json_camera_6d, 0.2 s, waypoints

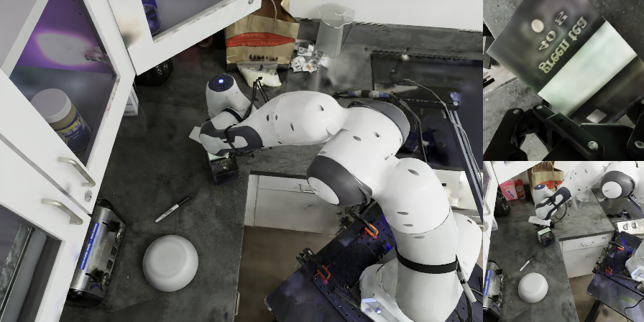R -55 -45 1253, -1 48 88, -85 -47 25, 87. Camera 1152, 0 -45 -89
{"arm": {"position": [-0.055, -0.045, 1.253], "rotation": [-0.528, 0.746, -0.406, -0.849, -0.467, 0.247], "gripper": 0.087}}

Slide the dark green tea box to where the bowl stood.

{"arm": {"position": [-0.061, 0.018, 1.214], "rotation": [-0.454, 0.795, -0.401, -0.891, -0.405, 0.207], "gripper": 0.088}}
